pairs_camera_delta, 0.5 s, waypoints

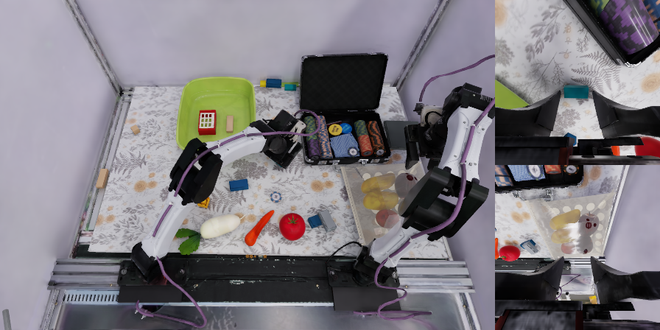R 482 -4 863, 1 34 94, 100 1 -1, 59. L 113 -25 1090, 36 13 92, 73 58 -36, 71. Camera 950, -2 -51 -86

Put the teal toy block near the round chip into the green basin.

R: position x=+0 y=+0 z=+0 rotation rx=-0.1 ry=-0.1 rz=+0.0 grip=+1 | L: position x=-6 y=-12 z=-28 rotation rx=+0.2 ry=+0.1 rz=-0.2 grip=-34
